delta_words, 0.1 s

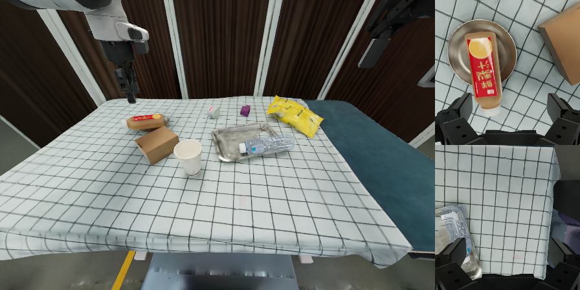R 241 56 209, 0 100 -2, -3 -2 -100, 85. L -293 191 468, -8 100 -2, 29 0 -96, 79. Camera 357, -1 67 74, 100 2 0

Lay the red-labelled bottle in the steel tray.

L left 11 down 49 away 40 tipnear 1 ccw 4 tipleft 2 close 1
